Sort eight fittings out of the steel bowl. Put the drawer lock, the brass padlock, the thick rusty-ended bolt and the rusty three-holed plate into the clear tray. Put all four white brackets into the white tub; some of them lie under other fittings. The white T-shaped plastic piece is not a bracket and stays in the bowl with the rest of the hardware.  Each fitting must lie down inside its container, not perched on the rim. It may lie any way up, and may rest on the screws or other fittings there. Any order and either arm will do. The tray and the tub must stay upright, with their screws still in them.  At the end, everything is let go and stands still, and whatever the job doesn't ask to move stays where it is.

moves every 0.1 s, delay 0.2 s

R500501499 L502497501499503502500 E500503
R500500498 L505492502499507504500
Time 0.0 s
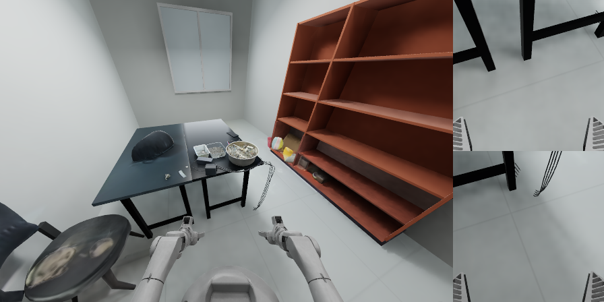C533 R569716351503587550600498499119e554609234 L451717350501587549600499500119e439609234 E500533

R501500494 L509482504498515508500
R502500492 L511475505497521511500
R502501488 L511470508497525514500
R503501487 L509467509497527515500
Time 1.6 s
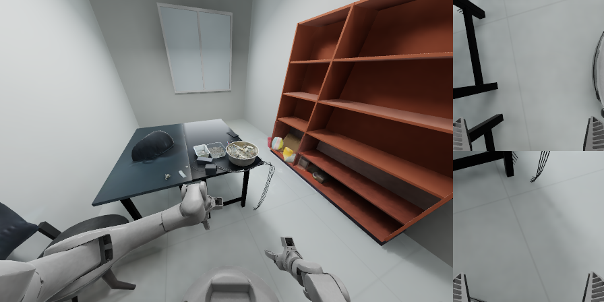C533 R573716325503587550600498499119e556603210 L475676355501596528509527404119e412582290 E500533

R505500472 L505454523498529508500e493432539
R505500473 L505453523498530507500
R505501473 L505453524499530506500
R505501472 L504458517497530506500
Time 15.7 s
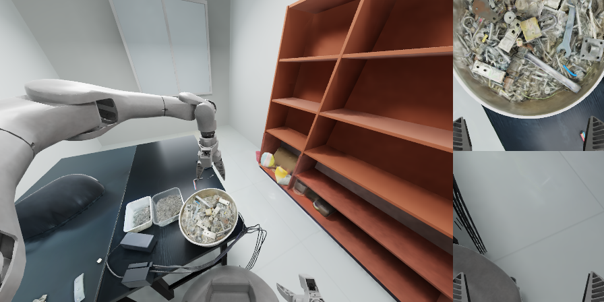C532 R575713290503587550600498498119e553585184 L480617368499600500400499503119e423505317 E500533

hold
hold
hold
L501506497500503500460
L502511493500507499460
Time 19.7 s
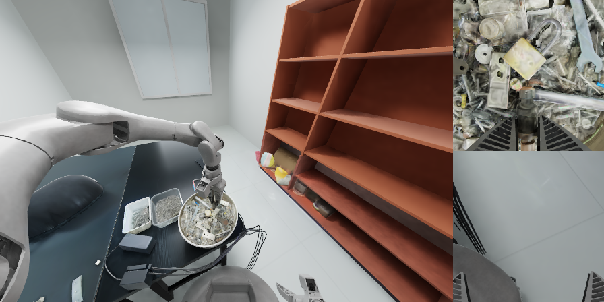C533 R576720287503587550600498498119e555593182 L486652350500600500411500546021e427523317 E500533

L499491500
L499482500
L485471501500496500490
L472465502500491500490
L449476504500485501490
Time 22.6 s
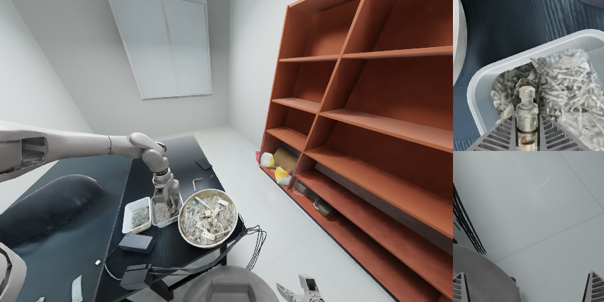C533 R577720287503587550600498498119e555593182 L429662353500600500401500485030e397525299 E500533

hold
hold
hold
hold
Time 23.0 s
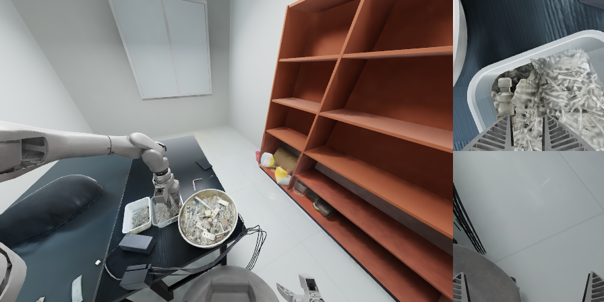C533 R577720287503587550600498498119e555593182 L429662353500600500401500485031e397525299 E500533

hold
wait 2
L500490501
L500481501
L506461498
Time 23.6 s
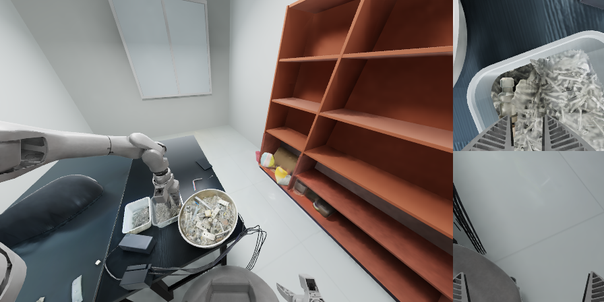C533 R577720287503587550600498498119e555593182 L429661353499600500401499485031e396524298 E500533

L510447497
L531456492501496498500
L549471486502494498500
L562487479502492497500
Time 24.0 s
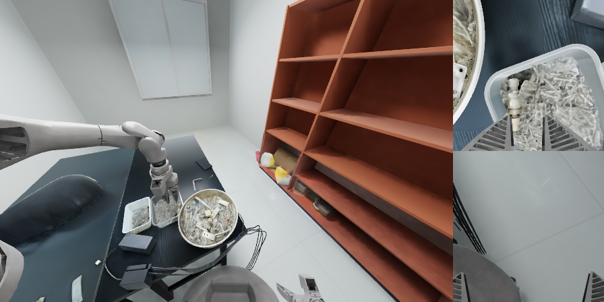C533 R576720287503587550600498498119e555593182 L434645350500600499401500483031e394519295 E500533

L568495476501491497500
L568499475500491497500
L566500475500492498500
L548502481500495499500
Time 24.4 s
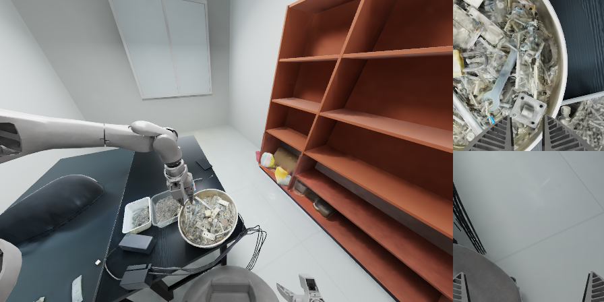C533 R577720287503587550600498498119e555593182 L459642341504600502404504471031e396516296 E500533

L532503486500497499500
L516502493e511493508
L507500497e507492504
L502497502
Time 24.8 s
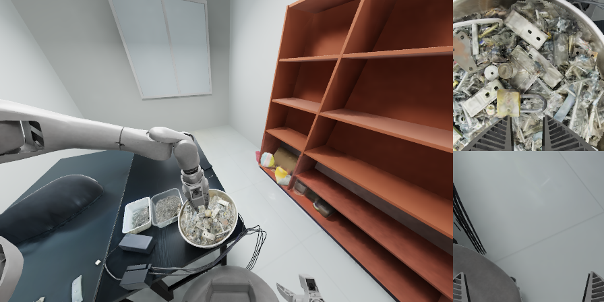C533 R577720287503587550600498498119e555593182 L473643335505600502406505465031e400516301 E500533

L502499501
L502500500
hold
hold
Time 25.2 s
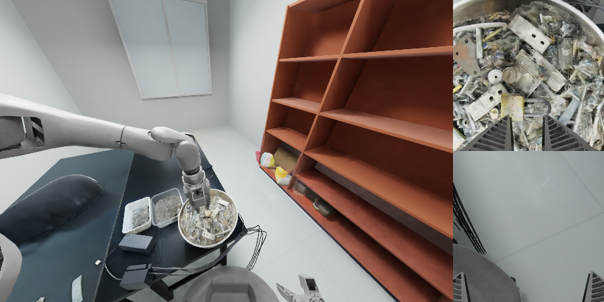C533 R577720287503587550600498498119e555593182 L473643335505600502406506466031e402514301 E500533

hold
hold
L502503498500499500535
L503506496500498500535
L503508493500498500519
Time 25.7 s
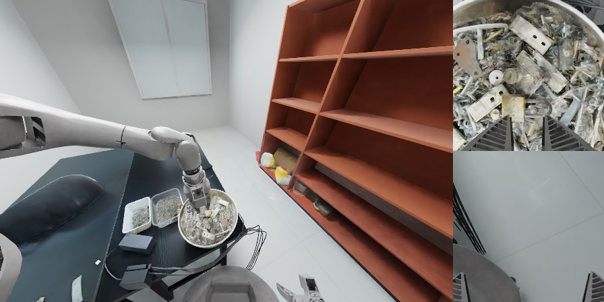C533 R577720287503587550600498498119e555593182 L473643336505600502407506465046e402514302 E500533

L502508492e506495504
L501508495e508493505
L502504501
L501506501
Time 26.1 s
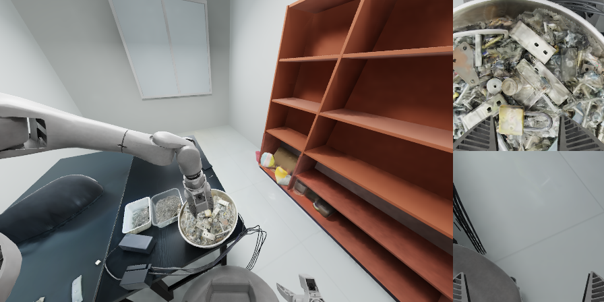C533 R577720287503587550600498498119e555593182 L474646333505600502407506463065e403515303 E500533

L500508500
L500507500
L499505501
L499503501e505496502
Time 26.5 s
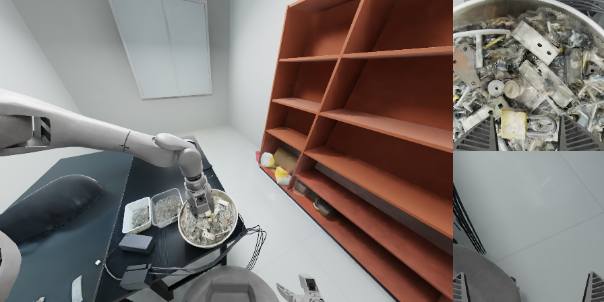C533 R577720287503587550600498498119e555593182 L475648333506600502407506463065e405514304 E500533

L499502501e504495502
L500500500
L500500500
hold
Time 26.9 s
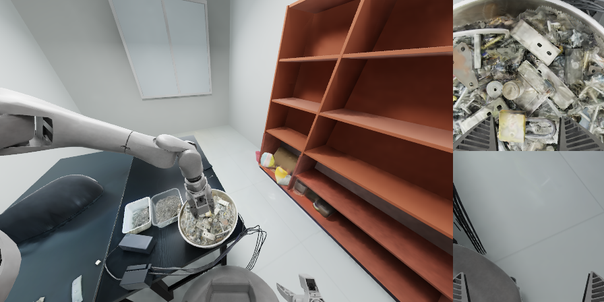C533 R577720287503587550600498498119e555593182 L475649333505600502407506463065e405514304 E500533

hold
L500501499499500500460
L500501499499500500460
L500500499500500500460
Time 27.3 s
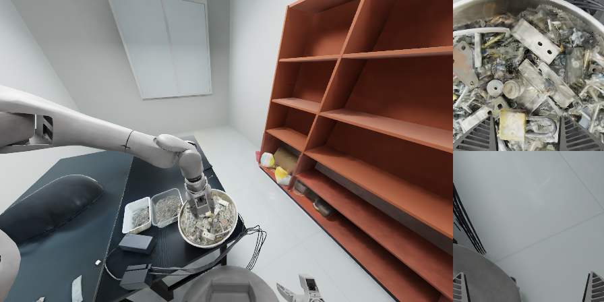C533 R577720287503587550600498498119e555593182 L475649333505600503407506463061e406513304 E500533

L500500499500500500460
L500501499500500500460
hold
hold
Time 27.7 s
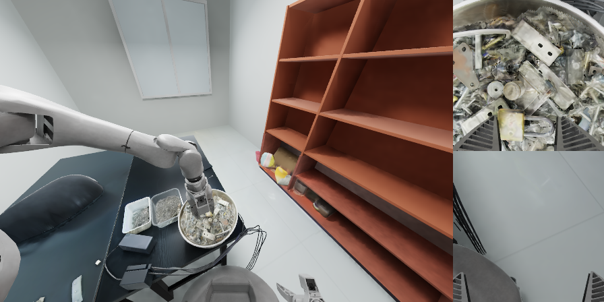C533 R577720287503587550600498498119e555593182 L475649333505600502407506463058e406513304 E500533

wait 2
L498492501
L498483502
L486477514500506500490
L474476527500511500490
L459485542501515501490
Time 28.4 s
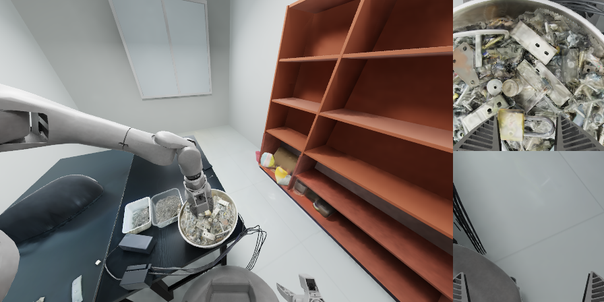C533 R577720287503587550600498498119e555593182 L473644334505600501406505466058e405511303 E500533

L451494548501518502490
L446498545501519502490
L445500540500520502490
L440500524500521502490
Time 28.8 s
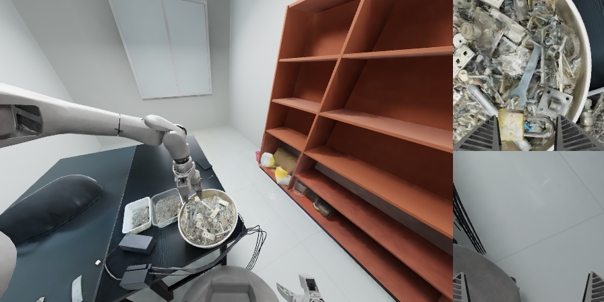C533 R577720287503587550600498498119e555593182 L455641352504600501401504489058e403510301 E500533

L436500509499521502490
L433501497498520502490
L432502491498519502490
L445518488498515501490
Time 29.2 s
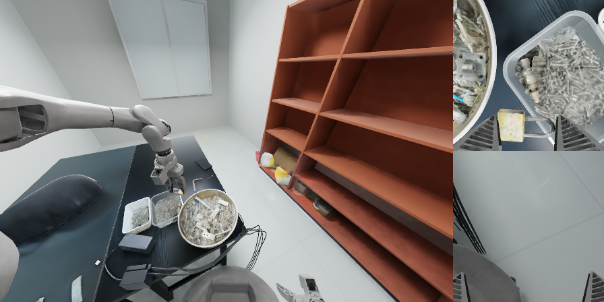C533 R577720287503587550600498498119e555593182 L431640360501600502402501519058e401513300 E500533

L457533487498511500490
L478546488498506500490
L494550492e506517510
L500539498e509510512
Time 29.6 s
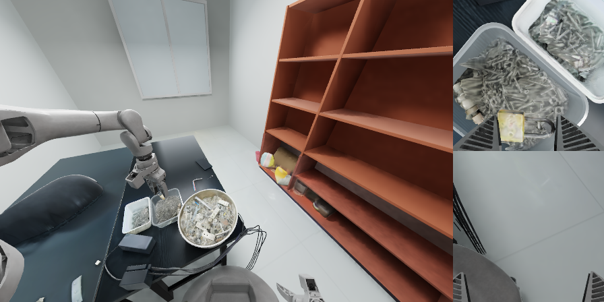C533 R576720287503587550600498498119e555593182 L413648357499600501406499535058e396518297 E500533

L501522505
L502509505
L500504502
L499501502
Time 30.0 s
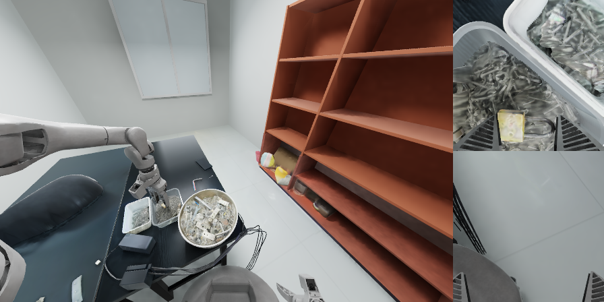C533 R578714287503587550600498498119e556587181 L415655356500600500407500536058e399516300 E500533

L499501502
hold
hold
hold
hold
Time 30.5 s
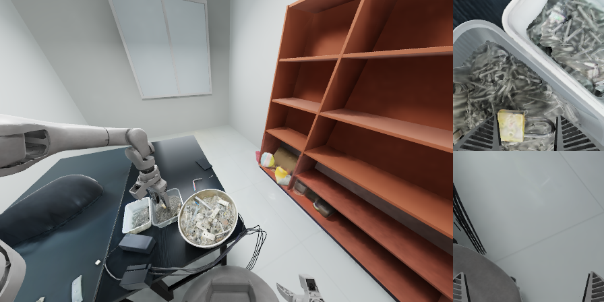C533 R578714287503587550600498498119e556587181 L414656356500600500407500536058e400517300 E500533

hold
L500500500500500500514
L500500500500500500512
L500500500500500500511
hold
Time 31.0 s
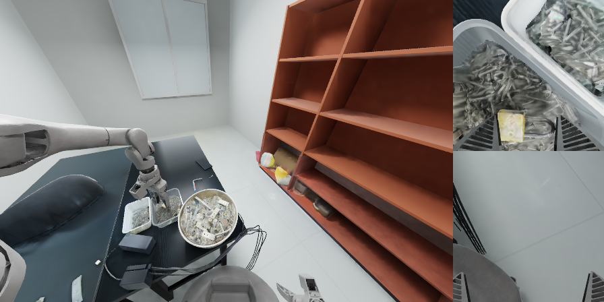C533 R578714287503587550600498498119e556587181 L414656356500600500407500536066e400517300 E500533

hold
hold
hold
hold
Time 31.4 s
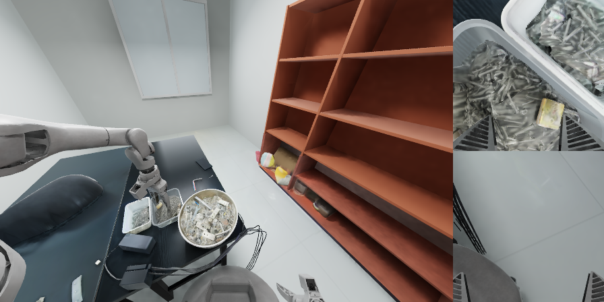C533 R578714287503587550600498498119e556587181 L414656356500600500407500536068e400517300 E500533

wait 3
L500491500
L500483500
L503464500
L507449500500498499500
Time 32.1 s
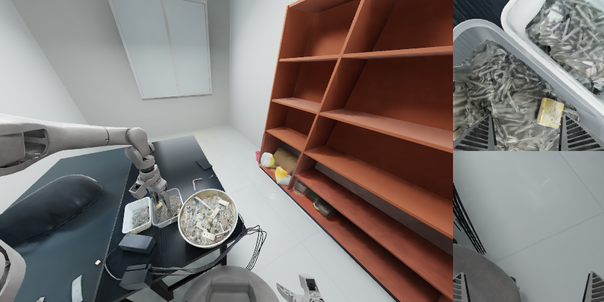C533 R578714287503587550600498498119e556587181 L414654356499600500407500536068e400515300 E500533

L526454503500493499500e507471499
L542466504500489500500e515474507
L556479511502487501500
L564490510502485501500
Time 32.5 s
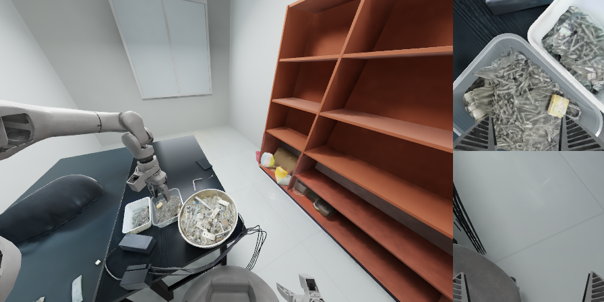C533 R578714287503587550600498498119e556587181 L421640354501600498404501529068e400508298 E500533

L567497503501484501500
L568497499501484501500
L562497483501483500500
L557498468501483500500
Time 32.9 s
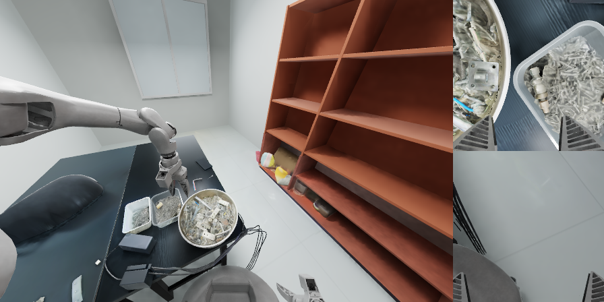C533 R578714287503587550600498498119e556587181 L450636355500600499400500504068e409502304 E500533

L551497457500484500500
L548496452500484500500
L545496453500485500500
L543496456500486500500
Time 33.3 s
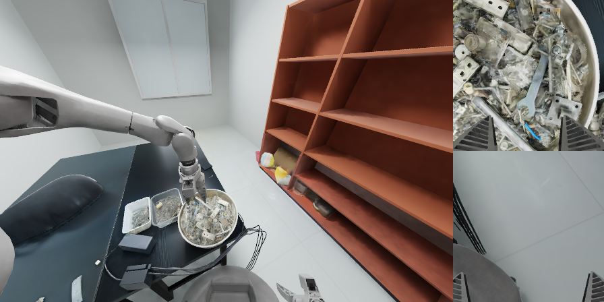C533 R578714287503587550600498498119e556587181 L468636342500600500401500483068e412500305 E500533

L530498467500490500500
L518499477500494501500
L510499489
L505499495
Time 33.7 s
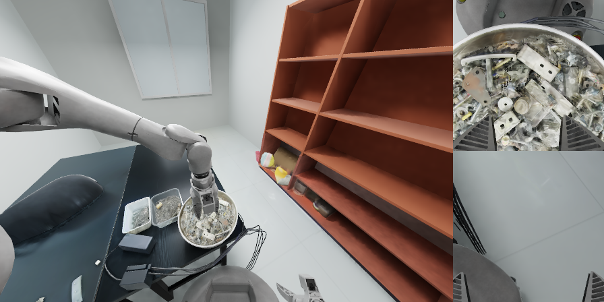C533 R578714287503587550600498498119e556587181 L482635327500600500406500466068e416498307 E500533

L502499497
L502499498
L502499498
L502499498
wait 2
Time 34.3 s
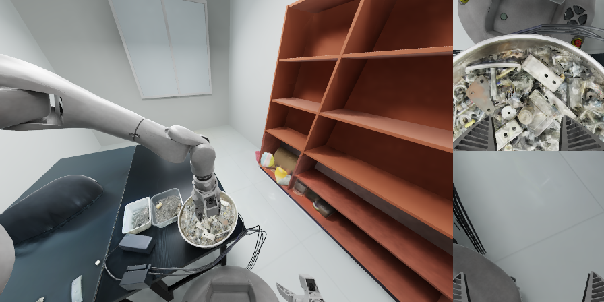C533 R578714287503587550600498498119e556587181 L483635325499600500406500465068e417498307 E500533

hold
hold
L500503501499501499464
L500506501499502500464
L499508502500502500482
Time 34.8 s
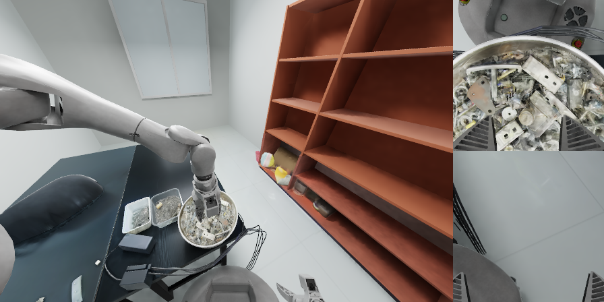C533 R578714287503587550600498498119e556587181 L483635325500600500406500466051e417499307 E500533

L499509501501502500505
L499509501e507498503
L499509501e508497503
L499507502
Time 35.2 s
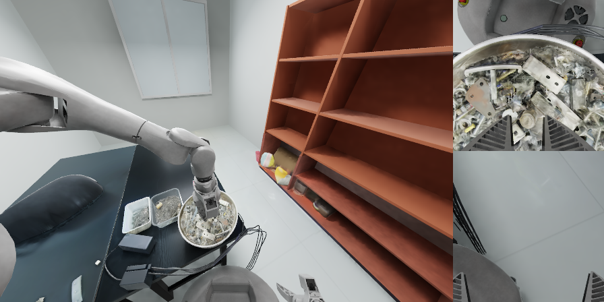C533 R578714287503587550600498498119e556587181 L484638325500600500406500467031e418500308 E500533

L499507501
L498507501
L498506502
L498504502
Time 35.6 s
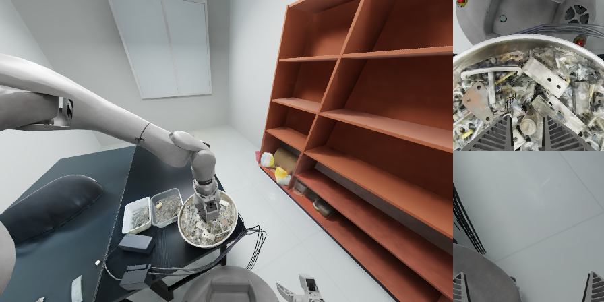C533 R578714287503587550600498498119e556587181 L484641325500600499405500468031e420500309 E500533

L498502502
L498502503
L498501503
L498501502
hold
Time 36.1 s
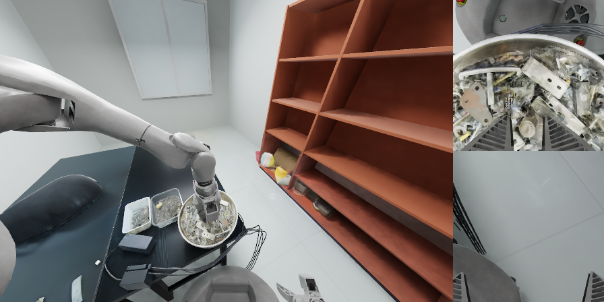C533 R578714287503587550600498498119e556587181 L484641325500600500405500467031e420500309 E500533

hold
L500500501500500500469
L500500500500500500469
L500500500500500500483
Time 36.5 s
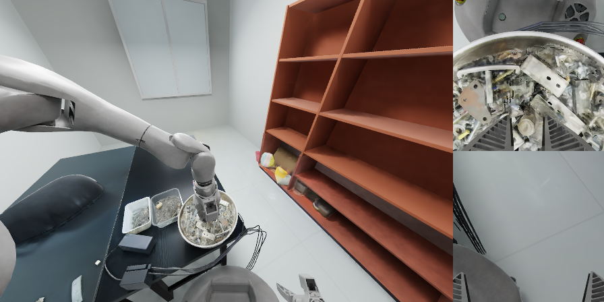C533 R578714287503587550600498498119e556587181 L483641325500600500405500468025e420500309 E500533

L500500500500500500483
L500500500500500500483
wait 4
L500493500
L500485500
L487475502499503500490
L475470504499506500490
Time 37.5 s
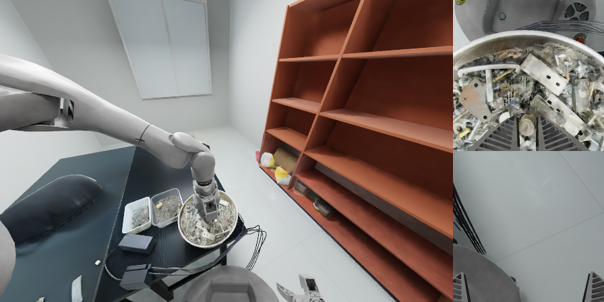C533 R578714287503587550600498498119e556587181 L483639326500600500405500468018e418499307 E500533

L455479509500510500490
L442490514501514499490
L437495513500515499490
L437495513500514499490e469502469
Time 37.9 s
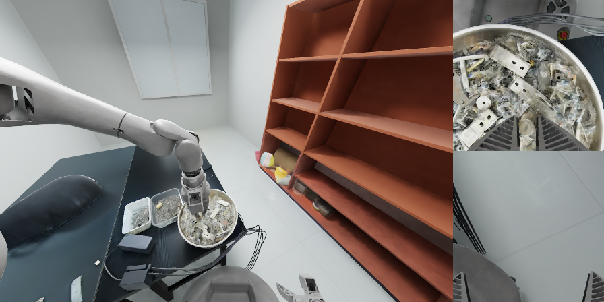C533 R578714287503587550600498498119e556587181 L470633328499600500402499479018e409495300 E500533

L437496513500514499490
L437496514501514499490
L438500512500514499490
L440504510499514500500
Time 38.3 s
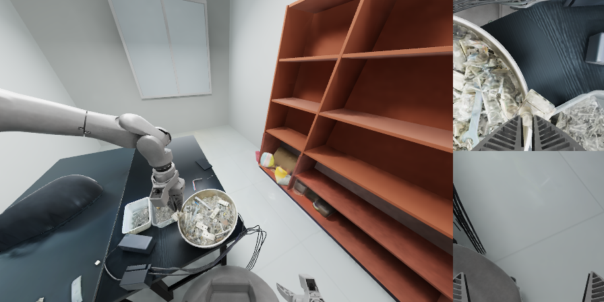C533 R578714287503587550600498498119e556587181 L444632333499600500400499501005e397497289 E500533

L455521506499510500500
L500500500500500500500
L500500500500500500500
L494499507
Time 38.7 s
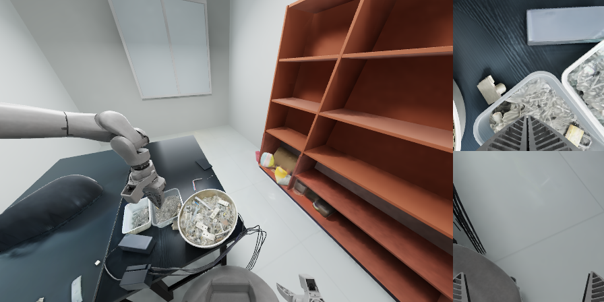C533 R578714287503587550600498498119e556587181 L426635337499600500401499516000e392501285 E500533

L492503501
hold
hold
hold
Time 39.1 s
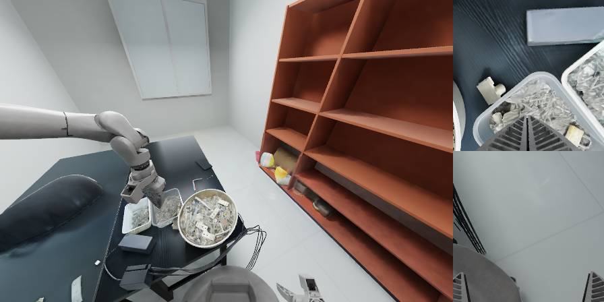C533 R577720287503587550600498498119e555593182 L423641338499600501402499517000e389508284 E500533

Le493513496
Le487526493
L500506491e485535491
L499507491e487538491
L494510487497499501500e488541490
L487512482496499502500e489545488
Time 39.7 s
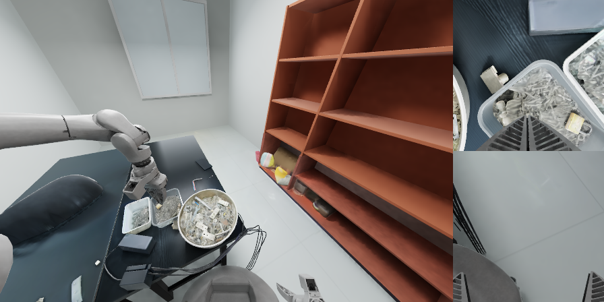C533 R577720287503587550600498498119e555593182 L426638342500600504402500518000e386515282 E500533

L485509484496499502500e490549486
L486507487497499502500e491556485
L489502494e492550486
L488501495e492546486
